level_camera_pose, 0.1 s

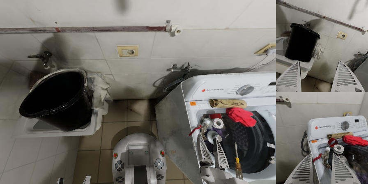R 333 490 -47, 26 43 87, 96 0 -29, 62. L -243 470 -186, -6 36 93, 94 -29 17, 119. Camera 560, 1 93 36, 100 -1 0
R583623238526543587596500471062 L439617203494536593594471517119

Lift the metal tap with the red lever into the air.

R584623240528542586595500469063
